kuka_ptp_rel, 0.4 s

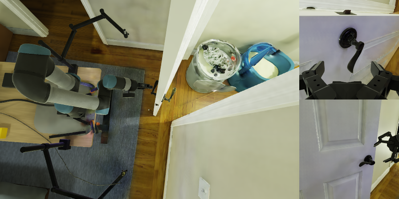R joints -182 -86 137 -188 -84 94, 532 138 207, 74 7 -67, -67 9 -74, 85. Camera 564 -143 1323, -1 18 -98, 100 5 0

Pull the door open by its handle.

PTP_REL {A1 2.19, A2 3.13, A3 2.36, A4 -10.43, A5 0.70, A6 7.86}
